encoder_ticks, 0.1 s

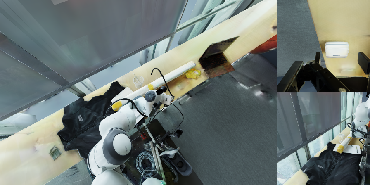R joints 17 76 -48 -110 62 165 35, 433 -453 56, -9 -55 -83, 99 -12 -3, 70. Camera 336 -93 986, 27 -18 -94, -51 -86 2
2242,2912,1502,796,2748,3930,2442,70

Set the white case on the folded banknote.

2226,2947,1515,825,2757,3969,2447,70
